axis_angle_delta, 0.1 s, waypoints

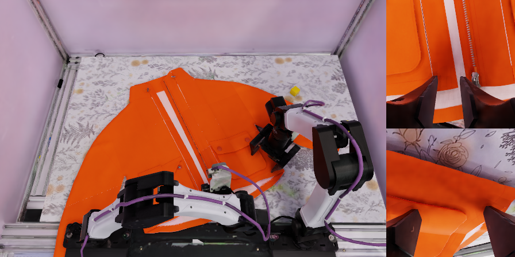R 252 -221 21, -1 2 -100, -69 -73 -1, 81. L 117 -35 42, 72 28 -64, 26 -96 -12, 29. Camera -173 0 971, 50 2 -86, 1 -100 -2

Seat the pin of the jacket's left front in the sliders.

right position: 0.2 -0.1 -1.3; rotation: -0.59 0.10 -0.80 1.8; gripper: 8.0
left position: 0.8 -1.4 0.3; rotation: -0.86 -0.30 0.42 6.4; gripper: 2.9
